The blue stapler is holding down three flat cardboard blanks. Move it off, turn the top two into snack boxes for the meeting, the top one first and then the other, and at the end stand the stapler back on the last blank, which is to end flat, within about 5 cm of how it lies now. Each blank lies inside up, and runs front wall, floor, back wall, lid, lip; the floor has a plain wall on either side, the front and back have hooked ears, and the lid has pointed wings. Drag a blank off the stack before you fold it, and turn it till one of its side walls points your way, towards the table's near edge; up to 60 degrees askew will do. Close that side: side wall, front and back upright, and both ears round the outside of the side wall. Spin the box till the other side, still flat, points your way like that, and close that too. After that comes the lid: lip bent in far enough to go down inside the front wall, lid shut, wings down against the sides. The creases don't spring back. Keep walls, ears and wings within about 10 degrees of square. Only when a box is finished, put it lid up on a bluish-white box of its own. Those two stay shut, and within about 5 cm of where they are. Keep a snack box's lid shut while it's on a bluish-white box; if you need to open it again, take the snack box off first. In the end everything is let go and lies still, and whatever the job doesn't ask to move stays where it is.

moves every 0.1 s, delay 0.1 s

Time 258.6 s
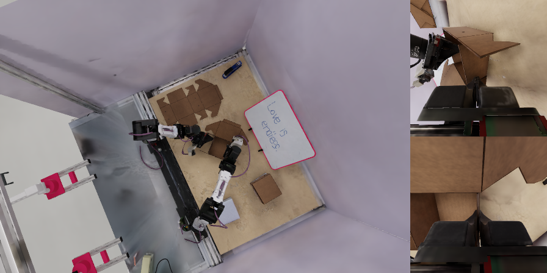C584 R541868259520583552593500464003 L512864275574555461448583519000

L498498499
L485502504498500498500
L472507508497501496500
L467508511498501495500
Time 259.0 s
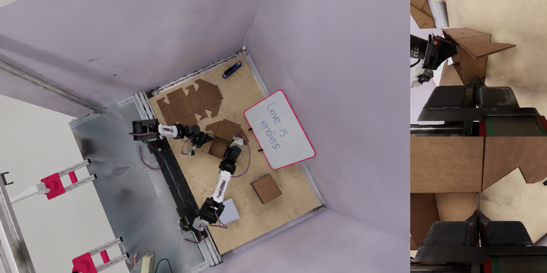C584 R541868259520582553593501464003 L509866275573555460447583518000

L472501517497500493500
L480494520496499491500
L488491525494496493500
L493492526494494495500
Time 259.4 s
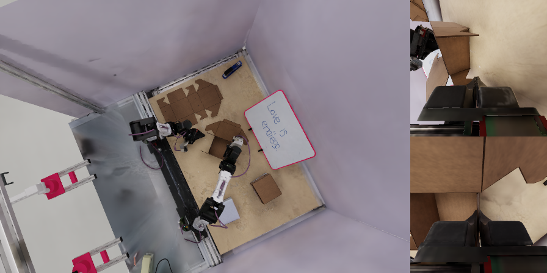C584 R541868259520582553593501464003 L497871282575554461446584511000

L507491524498495495500
L515493523502495495500
L523495516502498496500
L531493512501501496500
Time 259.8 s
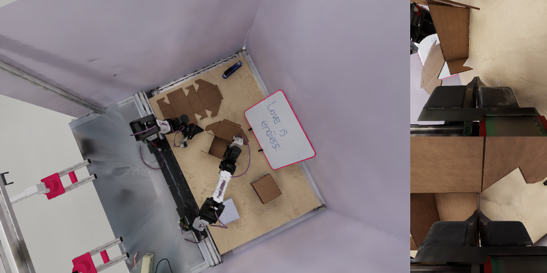C584 R541868259520582553593501464003 L496871289579551465447585505000

L535489504498505496500
L534488496496508497500
L523490482495510498500
L511494470496511500500
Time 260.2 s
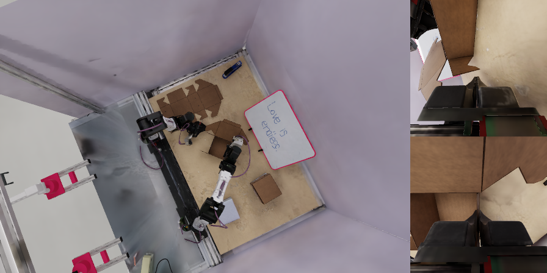C584 R541868259520582553593501464003 L505869292580548463450587505000

L504497460498512501500
L503497457499512501500
L505496458501512500500
L507495460503511499500
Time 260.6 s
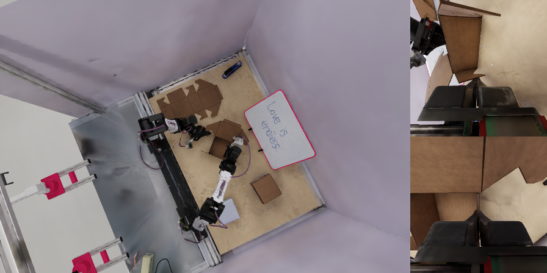C584 R542868259520582553593501464003 L507869284576547454452587510000

L507494470504507499500
L507493480504505499500
L508493491503502498500
L508492497
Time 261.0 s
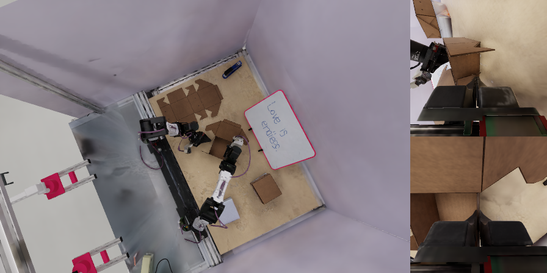C584 R542868259520582553593501464003 L508869273570548447453587517000

L504491500502499499500
L500491500
L486490499503498501500
L471491498503498504500
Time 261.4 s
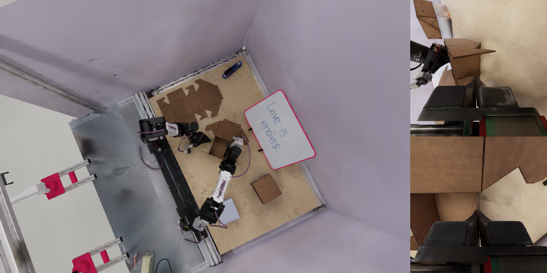C584 R542868259520582553593501464003 L507869272569548447453587517000

L466495498503498506500
L461498495503499509514
L458503492503500513506
L461508492502500514505
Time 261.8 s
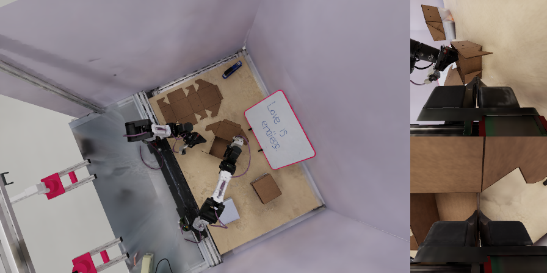C584 R542868259520582553593501464003 L499863271570549448454587519005

L459509486501503516500
L456512480501505519500
L461515482501505518505
L469509476501504518517
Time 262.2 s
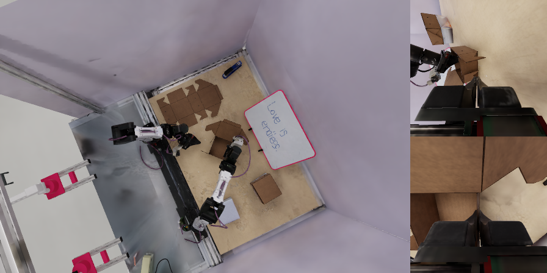C584 R542868259520582553593501464003 L489861267565554447448583521002

L477506472501503519516
L488500464501503519527
L499490462501501517518
L505489477501497512513
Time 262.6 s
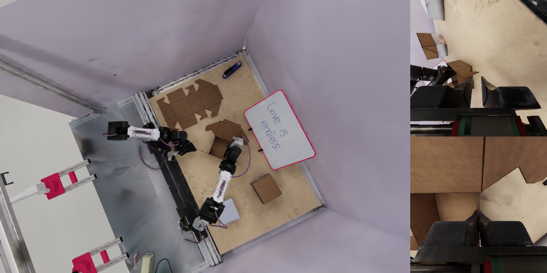C584 R542868259520582553593501464003 L483862256551562441440575528029

L511492483502494511515
L513495488502493511514
L512493489502495508510
L517490490501496505511
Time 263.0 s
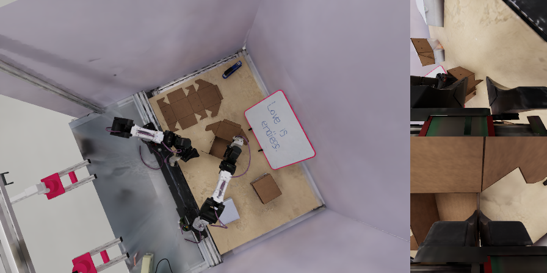C584 R542868259520582553593501464003 L485860249544568441433568529049

L517491494501496504510
L518492495501496504507
L515492494501497503500
L512492495501498503510
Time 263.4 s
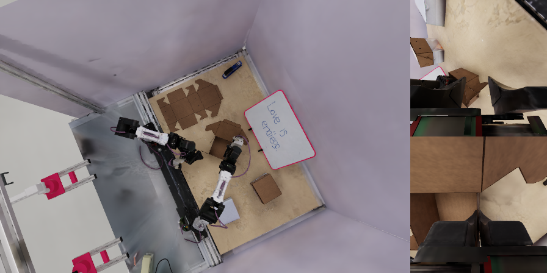C584 R542868259520582553593501464003 L490859247542570442430566528059

L510492495501498502510
L511493496501498502508
L510493495
L510493495501498502500
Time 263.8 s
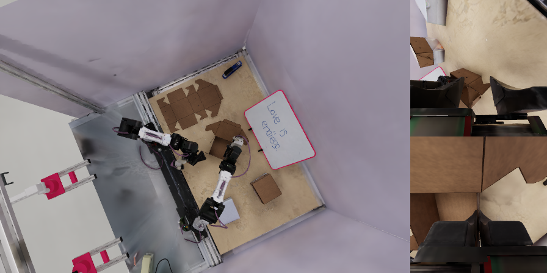C584 R542868259520582553593501464003 L493858246542570442430565528069

L510493495
L508493496
L505494498
L503494498
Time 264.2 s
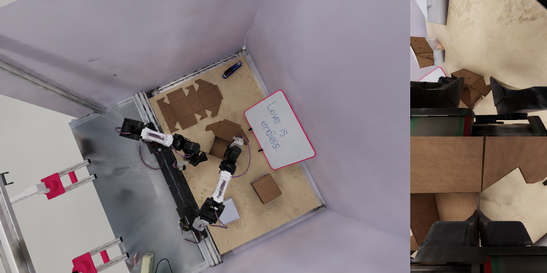C584 R542868259520582553593501464003 L495858245541571442429565528069

L503494498
L503494498
L503494498
L503495498
L501498500
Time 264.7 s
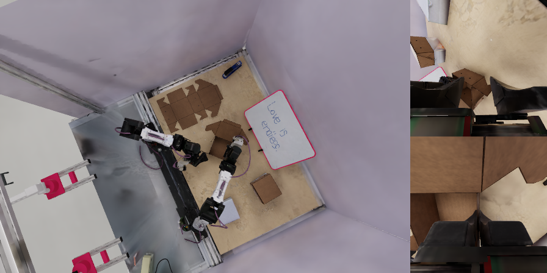C584 R542868259520582553593501464003 L496857245542571443429564528069

hold
L499501501
hold
hold
